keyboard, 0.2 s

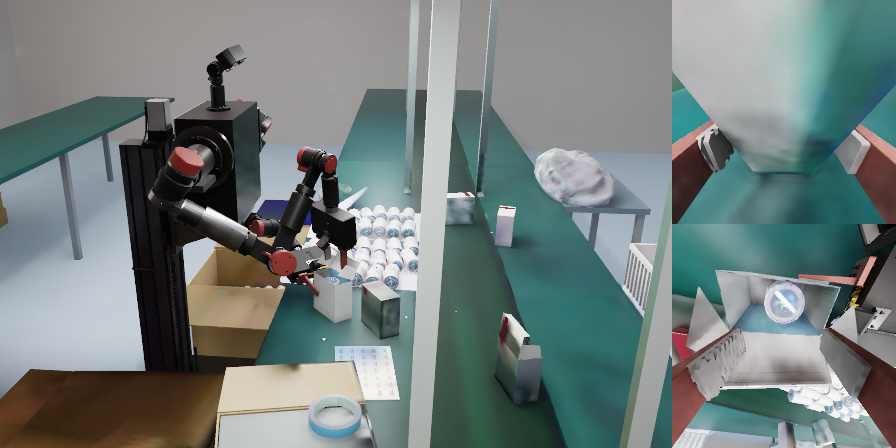R -1 709 1651, 6 98 17, -64 -9 76, 61. L -30 811 1679, 51 34 -79, -84 -1 -55, 57. Camera 871, 0 34 94, 100 0 0

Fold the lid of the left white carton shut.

R> d5 r10 w4 k1 e2 l2 L> x3
